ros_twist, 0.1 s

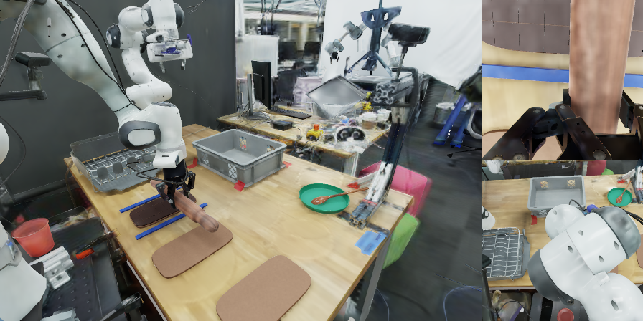R 425 173 67, -2 -2 -100, 99 14 -2, 50. Camera 219 -526 546, 51 75 -43, 81 -58 -5

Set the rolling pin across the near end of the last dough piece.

twist: {linear: {x: -0.107, y: 0.061, z: -0.007}, angular: {x: 0.00, y: 0.00, z: 0.00}}
gripper: {position: 0.010}
